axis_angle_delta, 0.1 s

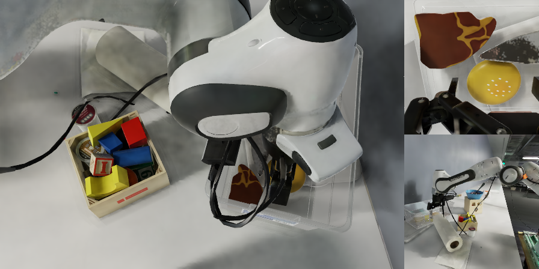R 812 -23 34, 13 -3 -99, 33 95 1, 88. Camera 659 -220 570, 4 46 -89, 100 -8 0

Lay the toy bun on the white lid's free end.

position: 0.8 -0.2 -1.0; rotation: -0.16 -0.98 0.06 1.2
